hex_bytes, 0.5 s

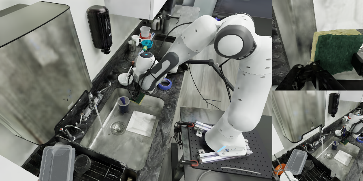R 0 802 694, -16 99 0, -43 -6 -90, 60. Camera 867, 0 73 69, 100 0 0

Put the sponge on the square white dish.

A218E197E69D840731C28
